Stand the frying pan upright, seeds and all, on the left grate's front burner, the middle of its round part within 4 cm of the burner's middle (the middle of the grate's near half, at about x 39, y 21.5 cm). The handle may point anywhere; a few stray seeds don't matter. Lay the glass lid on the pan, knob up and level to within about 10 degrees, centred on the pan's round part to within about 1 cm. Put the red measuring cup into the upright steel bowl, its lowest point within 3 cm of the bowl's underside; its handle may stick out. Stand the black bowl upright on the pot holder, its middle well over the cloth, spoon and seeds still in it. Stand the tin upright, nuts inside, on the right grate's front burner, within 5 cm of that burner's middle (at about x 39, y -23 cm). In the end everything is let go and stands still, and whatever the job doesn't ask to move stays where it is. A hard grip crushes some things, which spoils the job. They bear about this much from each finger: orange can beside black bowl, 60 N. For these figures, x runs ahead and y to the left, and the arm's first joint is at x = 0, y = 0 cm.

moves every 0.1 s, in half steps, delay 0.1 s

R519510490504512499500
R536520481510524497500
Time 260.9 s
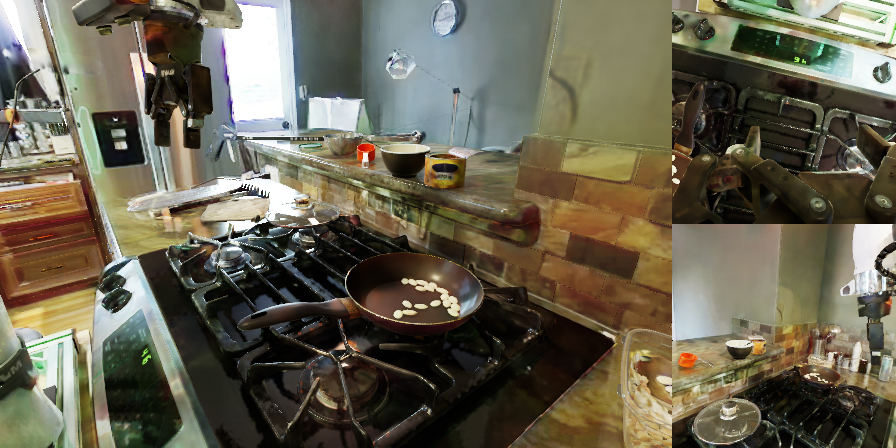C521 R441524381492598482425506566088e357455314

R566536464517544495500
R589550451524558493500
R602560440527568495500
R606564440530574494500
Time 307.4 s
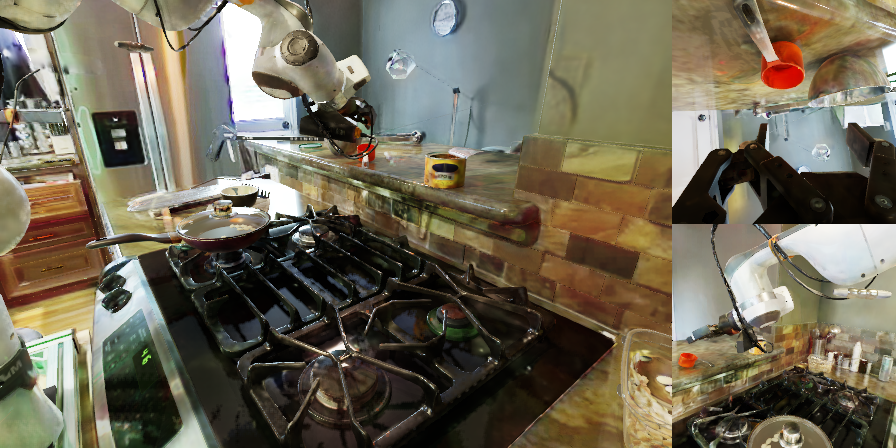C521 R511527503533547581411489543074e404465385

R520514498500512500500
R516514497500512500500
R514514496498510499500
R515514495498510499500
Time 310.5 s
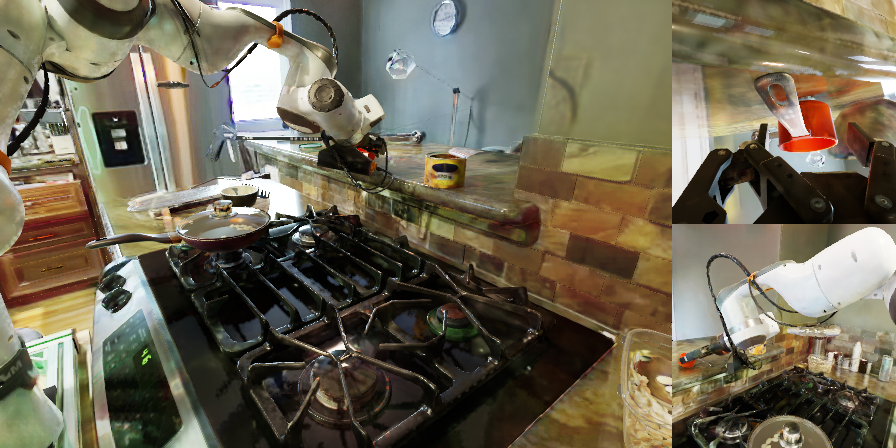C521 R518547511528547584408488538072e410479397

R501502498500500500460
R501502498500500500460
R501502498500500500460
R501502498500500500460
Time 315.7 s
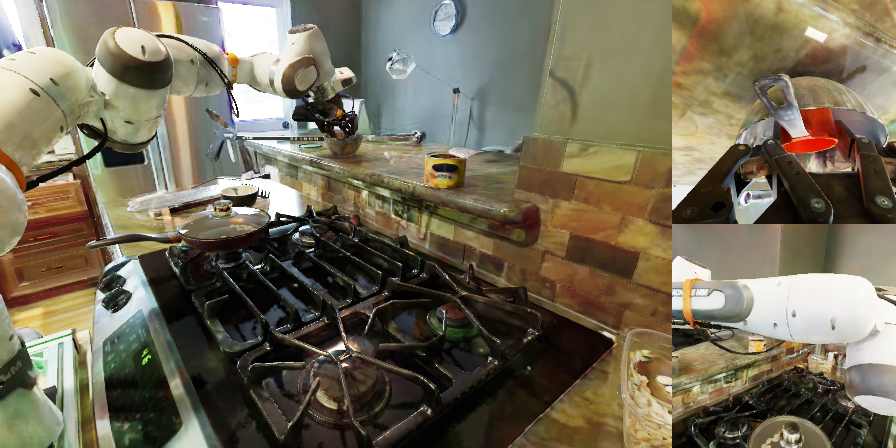C521 R502544535528584547414500551054e413503409

R499500502501498498507
hold
hold
hold
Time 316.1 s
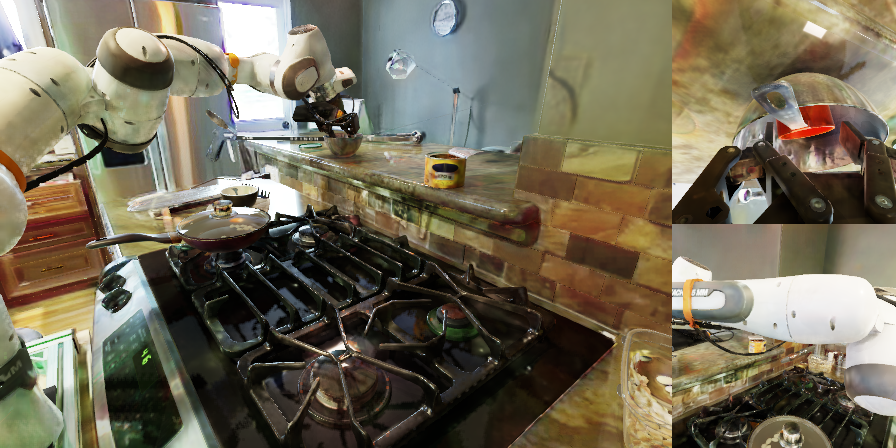C521 R502544536528583548414499550064e413504409

hold
hold
hold
hold
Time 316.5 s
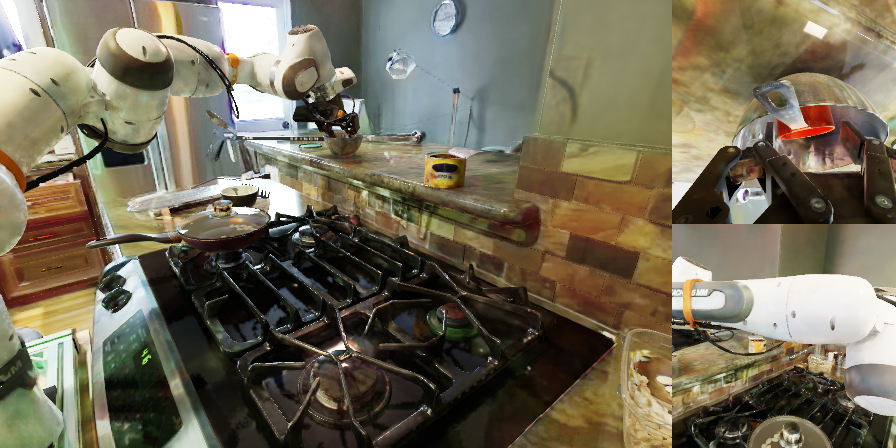C521 R502544536528583548413500550064e413504409

hold
hold
hold
hold
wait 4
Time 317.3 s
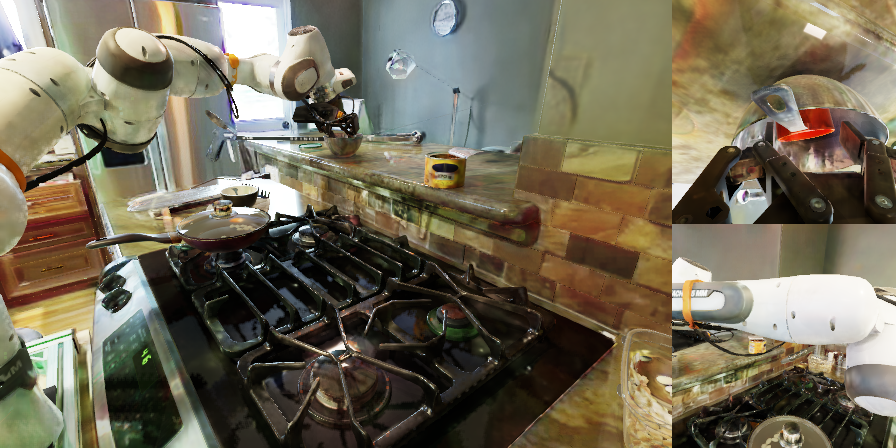C521 R502544536528583548413500550064e413503409

R501496498
R499472496
R498450493
R498408476497504503473
R498376459495506507473
R510368423490510509475
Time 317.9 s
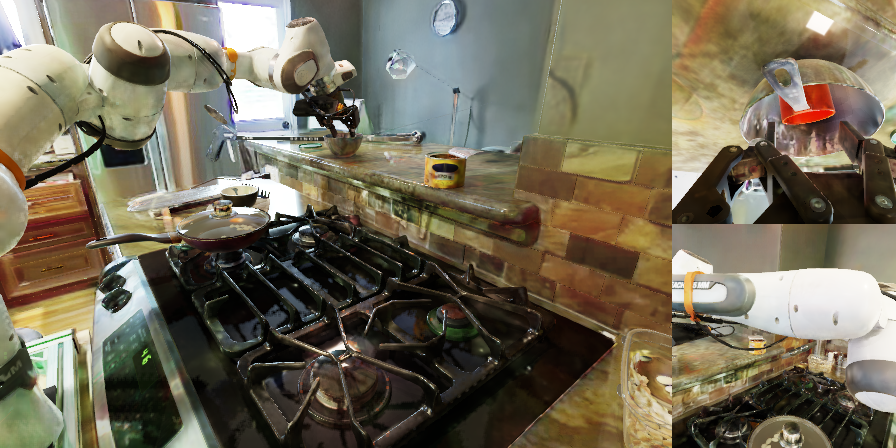C521 R503537535529582549413501550056e413501408

R525374392487516512485
R545414361485518514494
R556452342485518514500
R562490331486518514500
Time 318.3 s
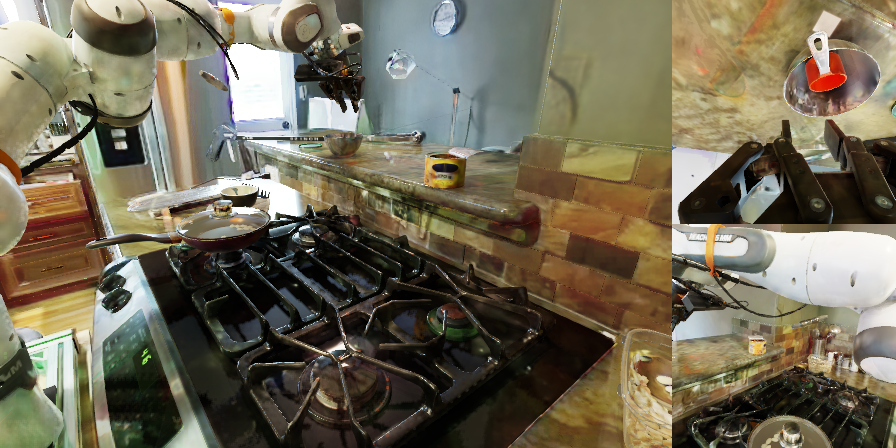C521 R509518521530585544416501555036e413491404

R557510327486514514500
R550520327486512516500
R548520328486510514500
R547518330486508514500e495434447
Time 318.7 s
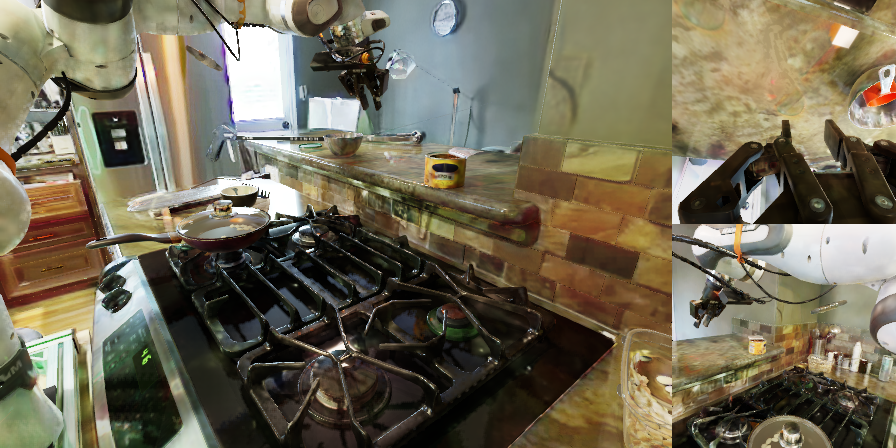C521 R522517497530588537422500562036e410481399

R547516330486508514500e502440446
R546514334488508515500
R549510337489506513500
R545510353489506513500
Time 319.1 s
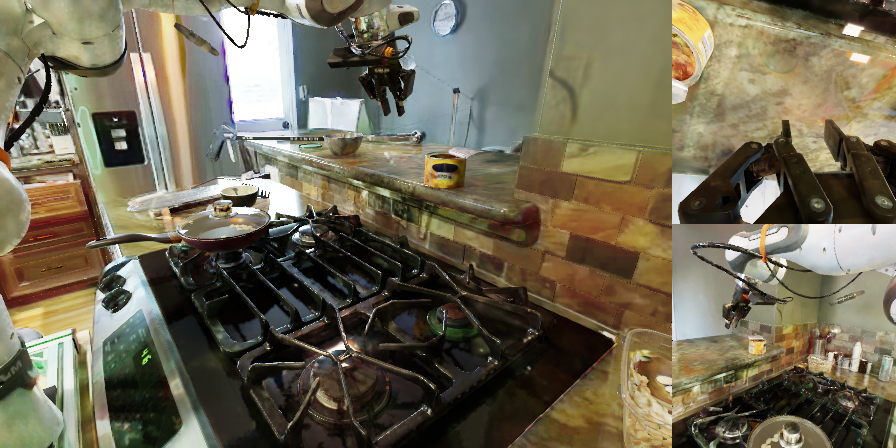C521 R533519472529591531426501567036e410474392

R542508368490506511500
R530506398490504509500
R522506421491502507500
R513504445493500508500
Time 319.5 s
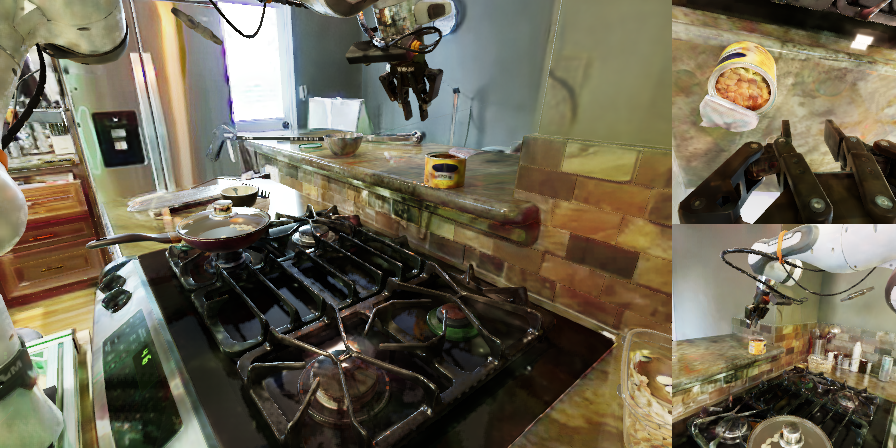C521 R541519452527592527429500570036e413470387

R508504458494500506500
R501502473494500506500
R497502484494498506500
R493500491494498504500
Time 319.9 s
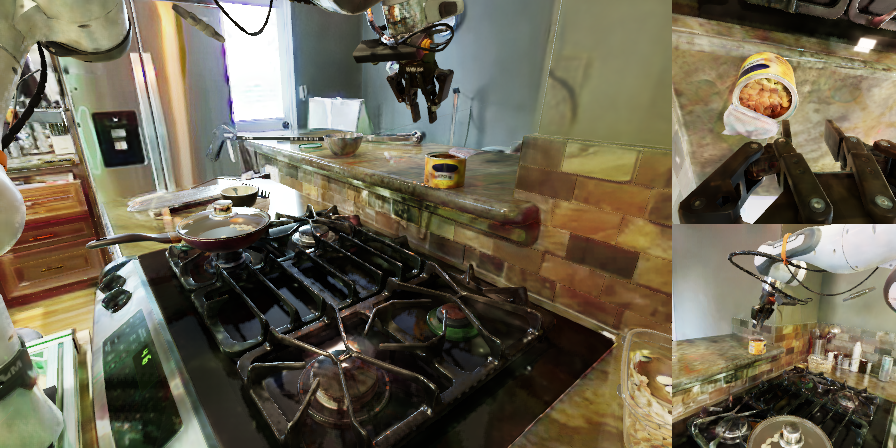C521 R544520446526593526430500571036e414470386

R494500494494498504500
R494500494494498504500
R494500494494498504500
R496498494
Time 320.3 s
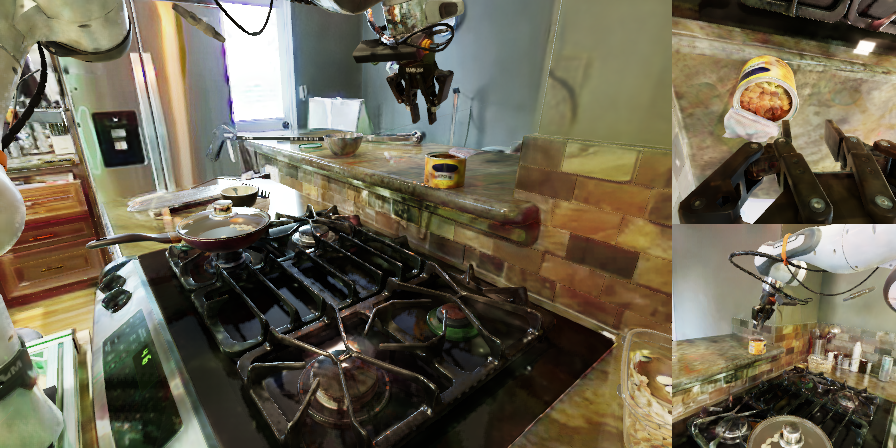C521 R543520446525593525429500571036e415470386

R499494497
R501494503
R502496505
R502500505
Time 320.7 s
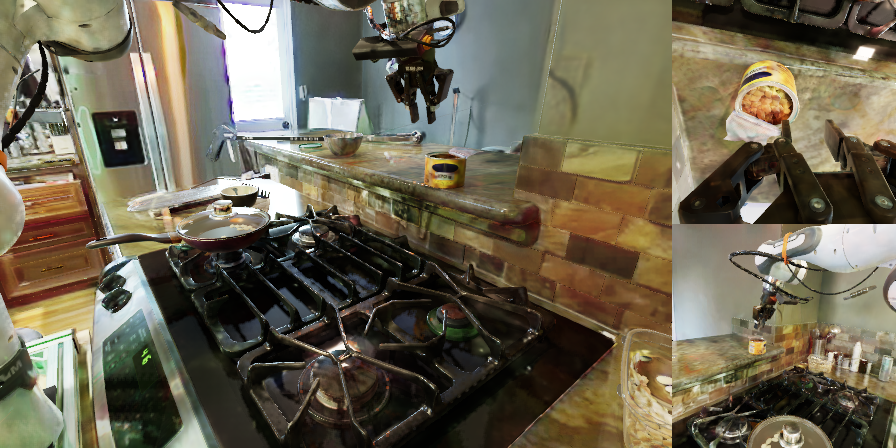C521 R542520445524594524429500570036e415469386

hold
hold
hold
hold
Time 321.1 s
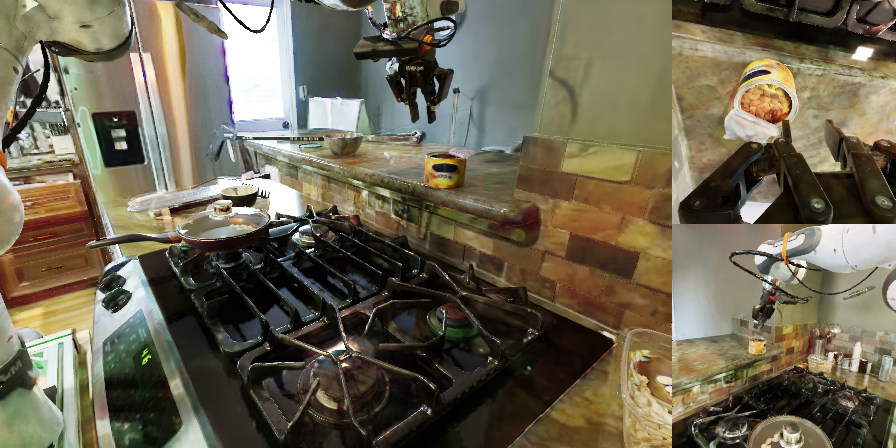C521 R543520445523594524428500570036e416470386

hold
R507518505
R511536510
R519566517
R530590523
R538598526
R539594527502504494500
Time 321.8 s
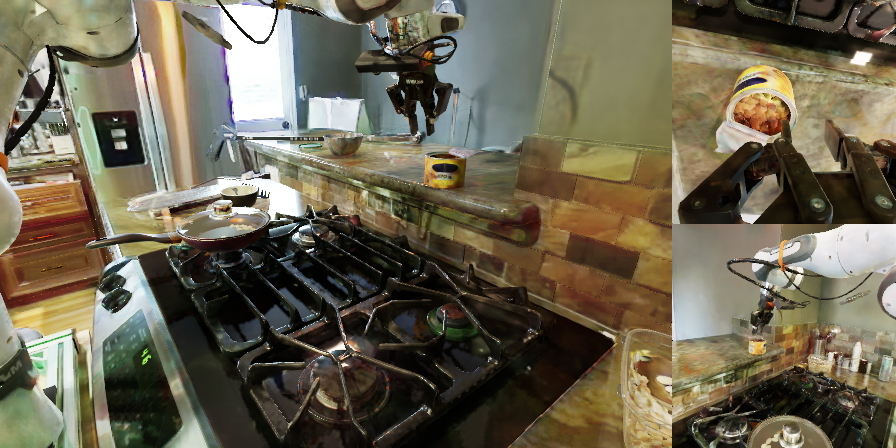C521 R543528447521595523428499570036e417472387

R536572523503502492500
R529550521505500493500
R522526516505500493500
R519508513505498493500
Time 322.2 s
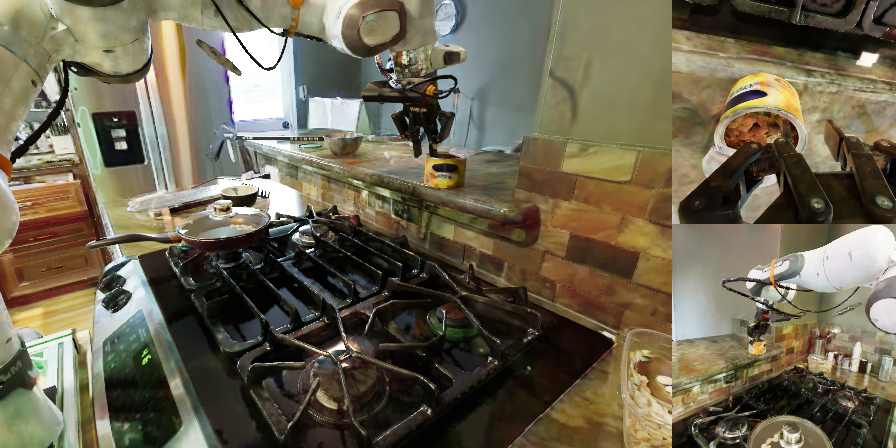C521 R546540449522595522430500571036e420477391

R518500510505498493500
R515496512505498493500
R515498512505498493500
R515500512505498493500
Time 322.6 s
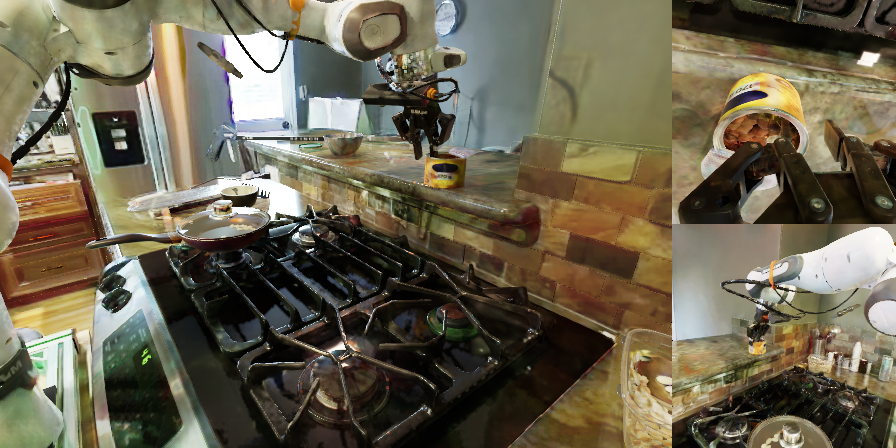C521 R547540449522595522430500571036e420478391

R512502508504498495463
R509504505501498496463
R506502500501498498465
R503500499500500500474
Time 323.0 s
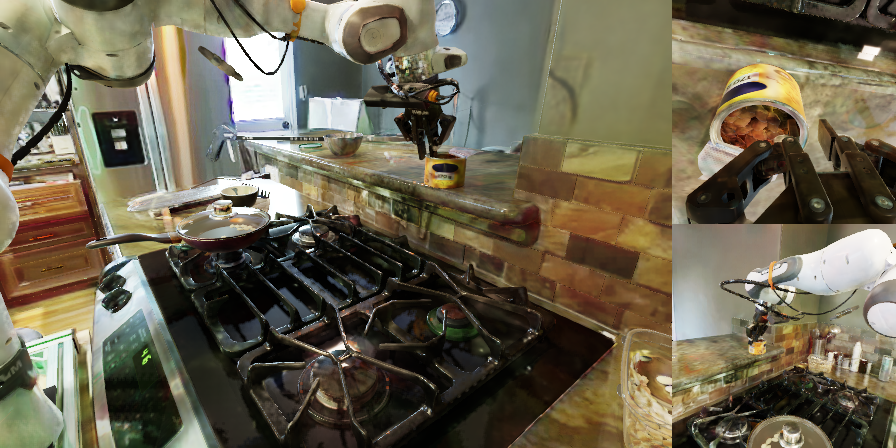C521 R548540451524594524429500571021e420478391

R501498496500500500484
R499498497500500500493
R499498497500500500495
hold
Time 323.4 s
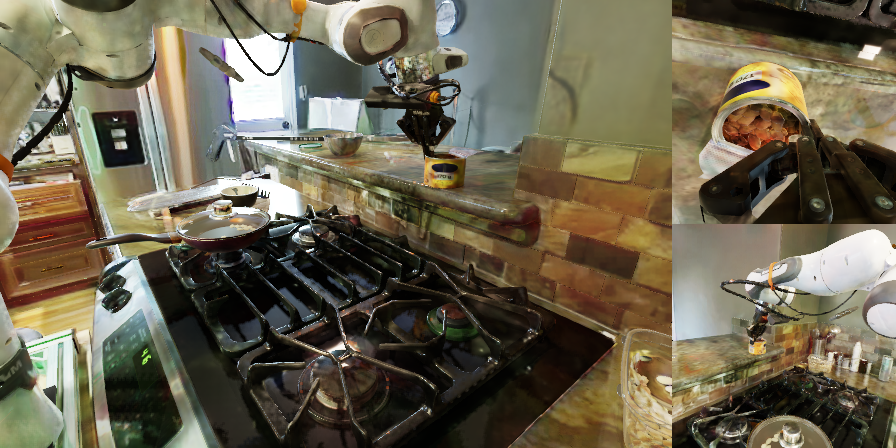C521 R548540451524594524429500570004e420478391

R499478497
R499456497
R490436486
R478422473499504502496
R457442442499506504496
R434464415498508506496
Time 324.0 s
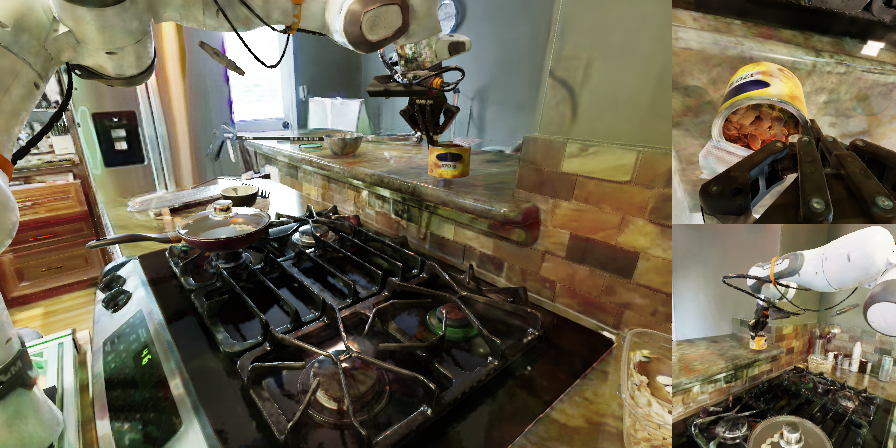C521 R550533449527593524429502571004e419477390

R413500387499510508496
R399526371501510509496
R391544364504508508496
R383558361504506508496
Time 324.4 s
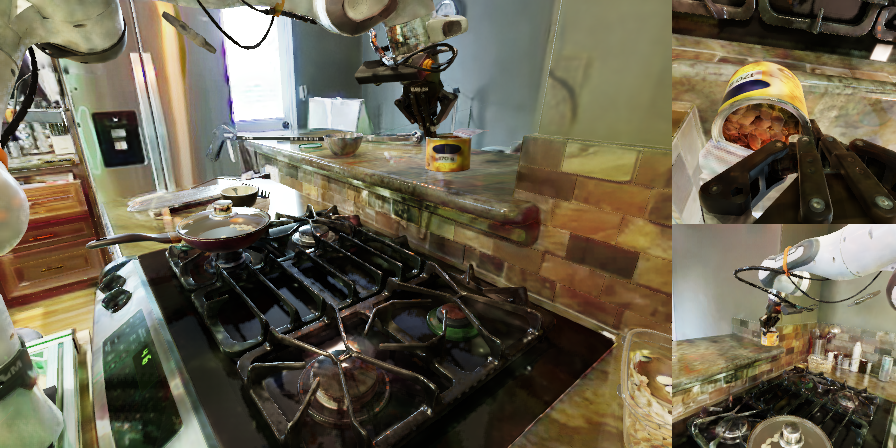C521 R544529434529593521434504575004e410468386

R378566364505504510496
R377574368505504510496
R378582372507502511496e424428384
R381588375505502510496e422450413
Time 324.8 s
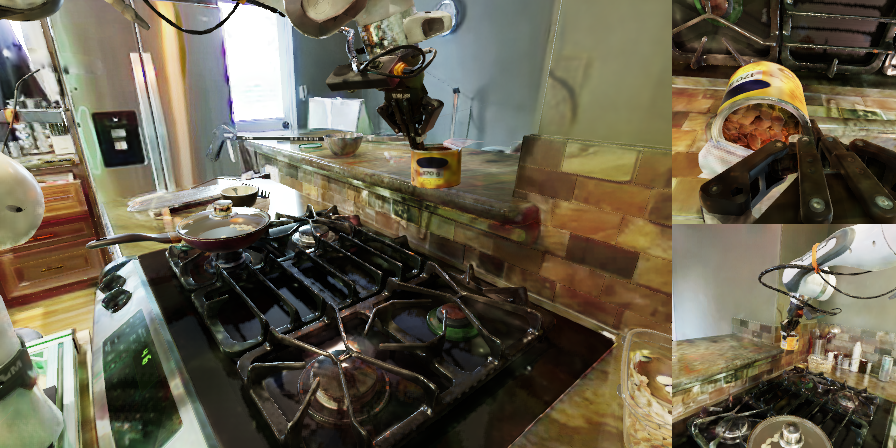C521 R533531413532593519439504579004e397457376

R384594377502502511496
R389596376499504510496
R393590376497506508496
R393584369496506505496
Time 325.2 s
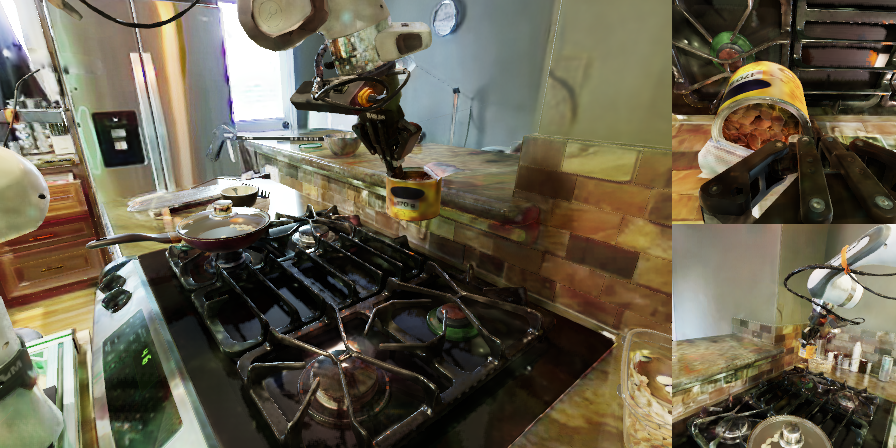C521 R521538394529593523441499581004e386452367

R393580365492508504496
R389580363492508504496
R387580363492508504496
R383582363492508504496
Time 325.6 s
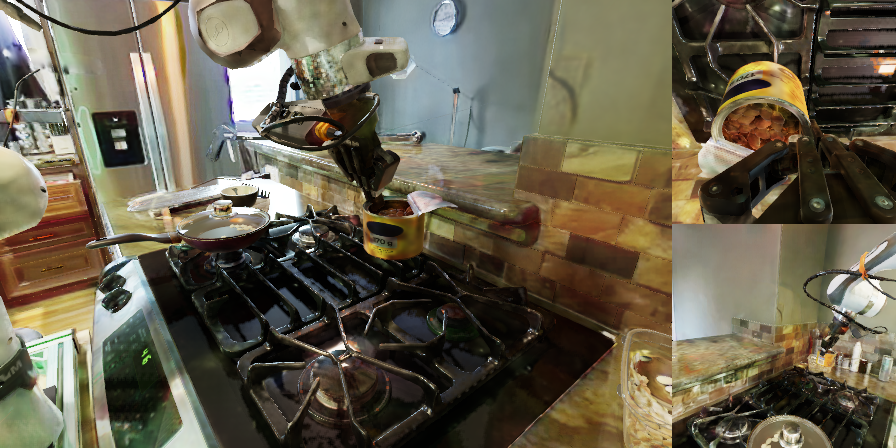C521 R511543375530593522444498583004e377453367

R392594379492508506496
R399608396494508506496
R418614431494506506496
R432616457495504509496
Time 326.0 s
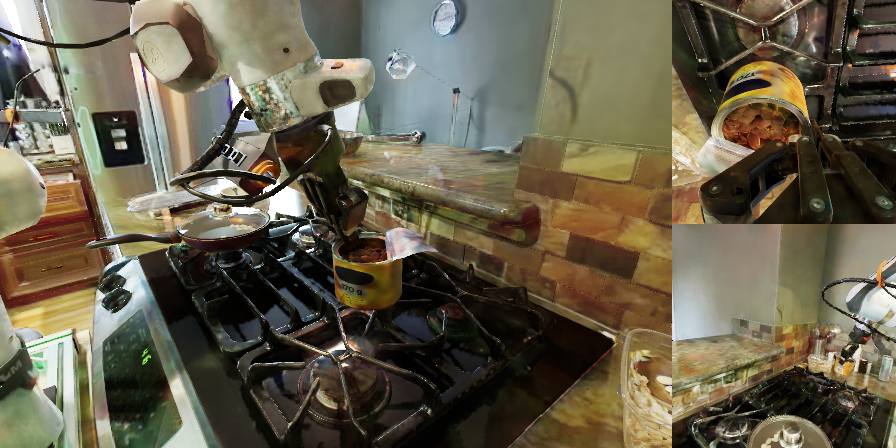C521 R502551358533592519449500586004e370454368

R445604481495500509496
R455596495497498509496
R461586503497498509496
R462580506497496509496e525492494
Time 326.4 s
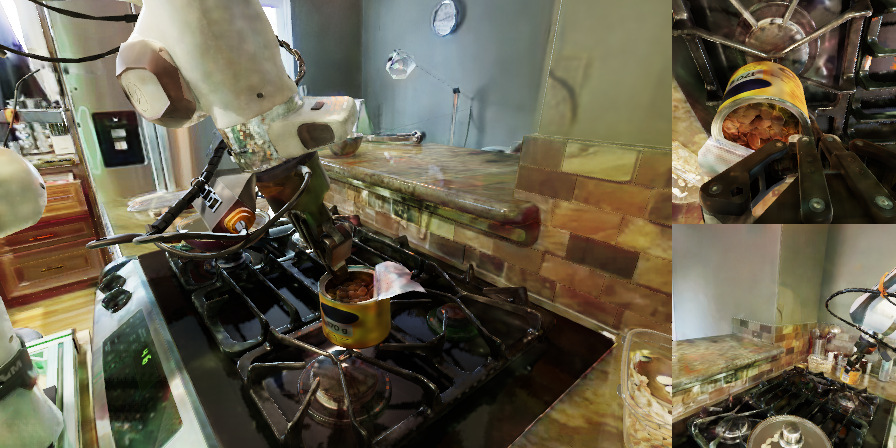C521 R499559353534592518451501587004e371454367

R462568506497496509496e518496496
R463560504497496509496
R463552497496496511496
R463550496496496511496
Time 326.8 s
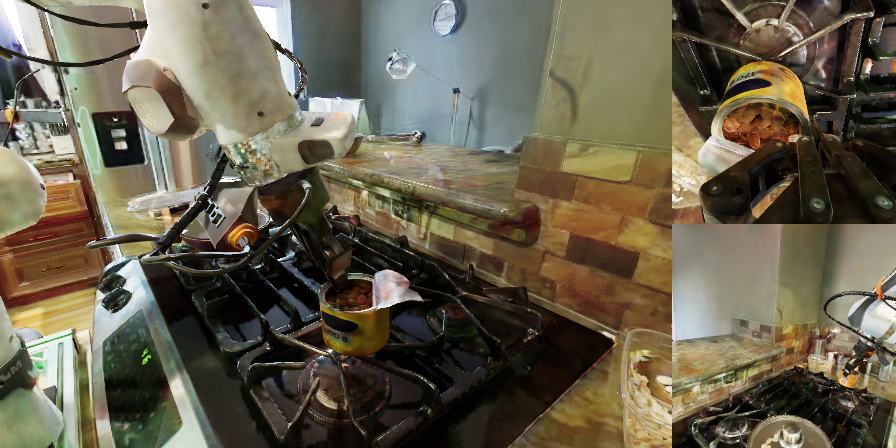C521 R499562354534592518451501587004e373453367

R463550496496498511496
R463550496496498511496
R468544495497498509521
R479530495496498505521
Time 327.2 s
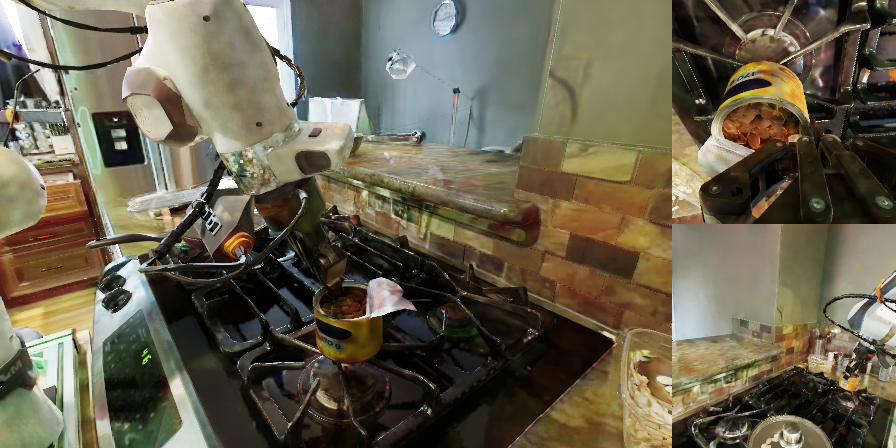C521 R497565355531593518450500587004e374453366

R489514496497498503520
R496506499499500502511
hold
hold
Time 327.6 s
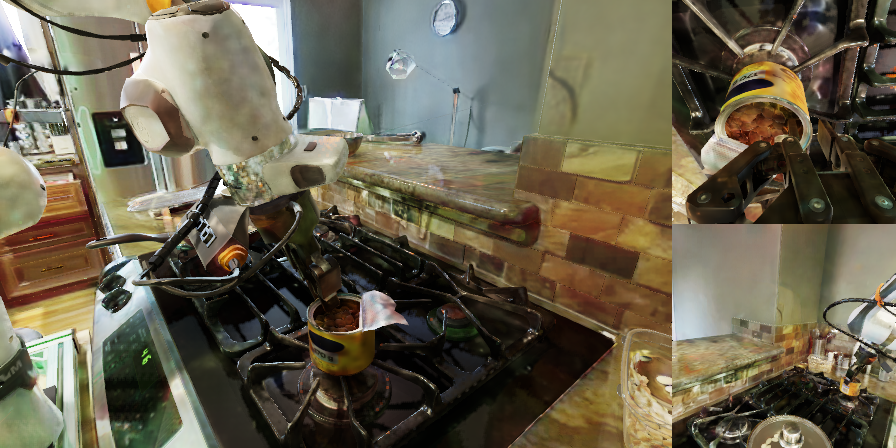C521 R495568354530594517450500587025e374453366

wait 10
R493476495
R486454493
R480412491
R477376492
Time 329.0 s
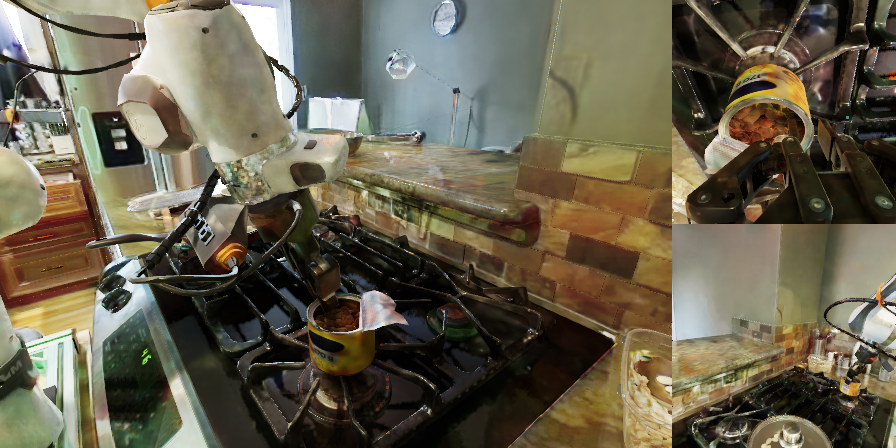C521 R494566353529594517449500586025e372453367

R480370497
R482380504
R482420509
R484454509
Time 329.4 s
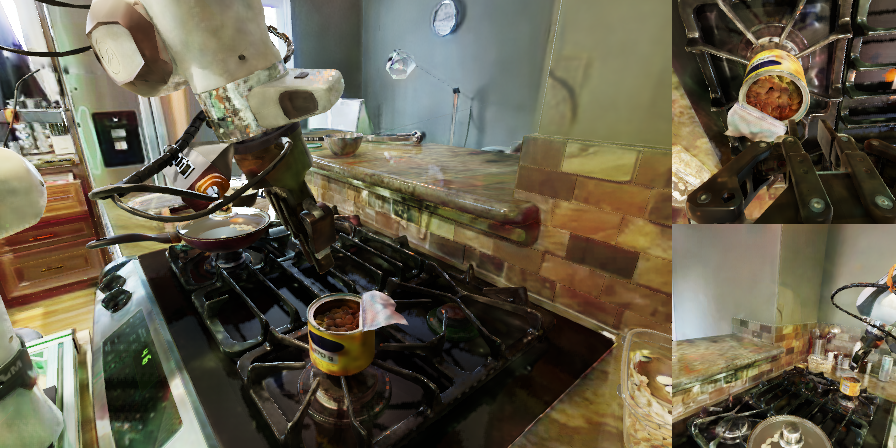C521 R493550351529594516450501586025e364458372

R486478510
R488488509
R493492508
R495494507
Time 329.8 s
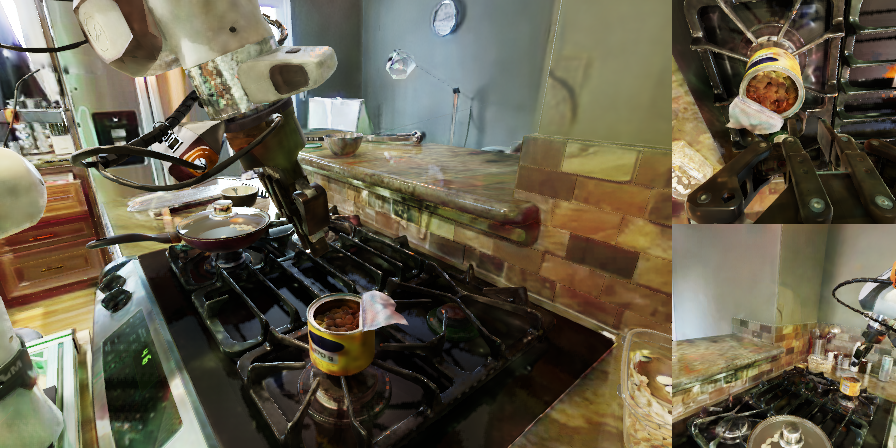C521 R492547351529594516450501587025e360460374

R497496508
R499498504
hold
hold
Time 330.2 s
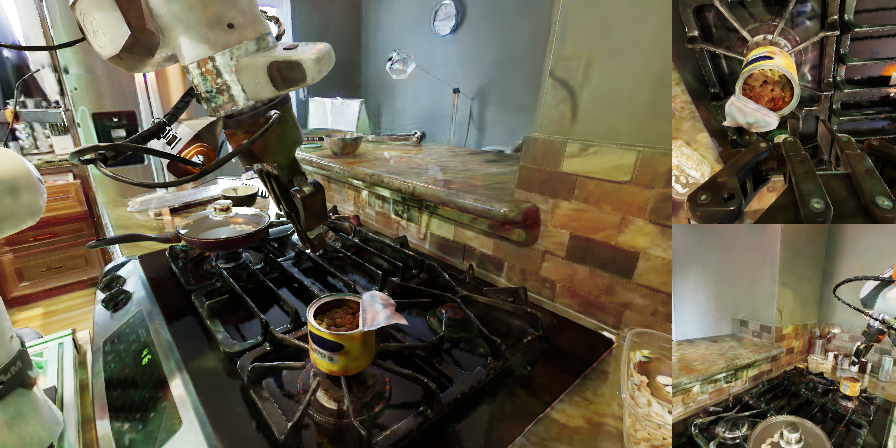C521 R491546352529594517450500587025e359460373

hold
hold
hold
hold
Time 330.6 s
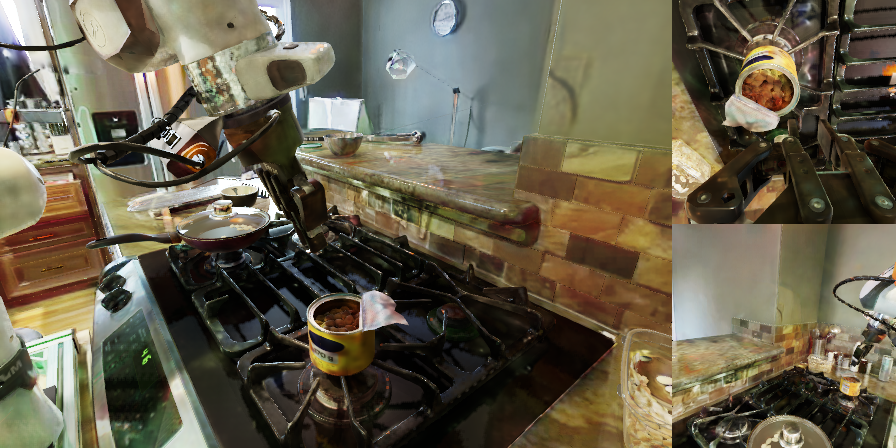C521 R491546352529594517450500587025e359460373

hold
hold
hold
hold
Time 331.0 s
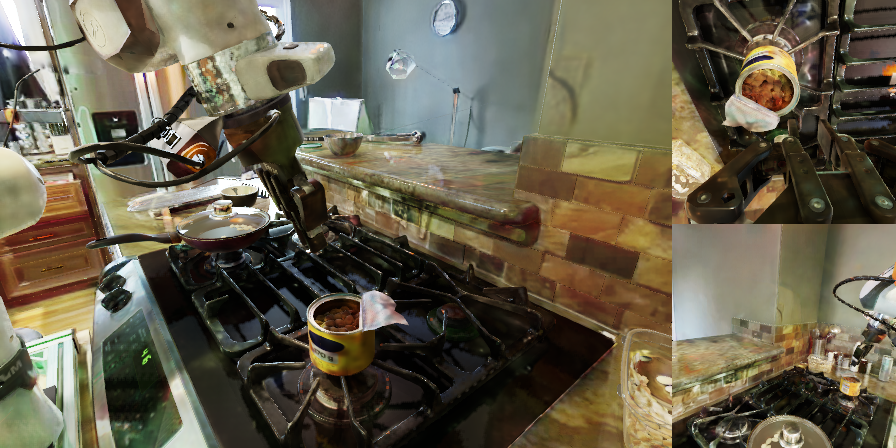C521 R491546352529594517450500587025e359460373

hold
hold
hold
hold
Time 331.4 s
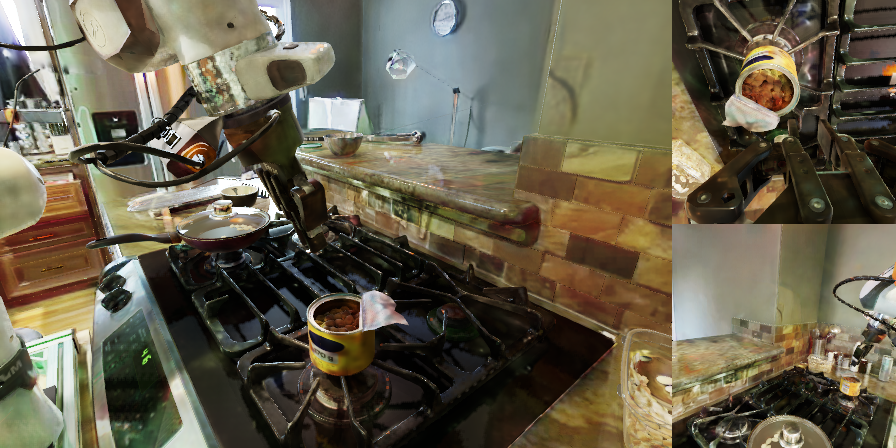C521 R491546352529594517450500587025e359460373

done
